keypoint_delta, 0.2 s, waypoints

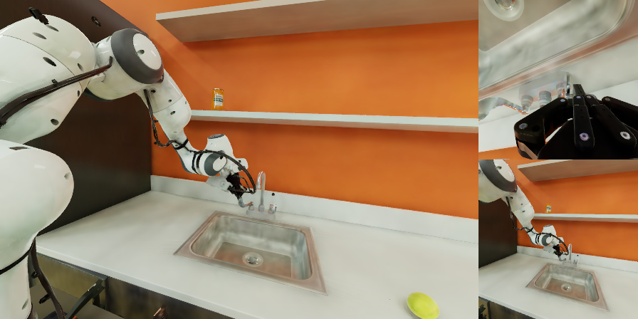R 21 325 831, 33 88 33, -73 2 68, 0. Camera 423, 1 15 99, 100 -5 0

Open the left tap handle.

R515497467491500506497500499
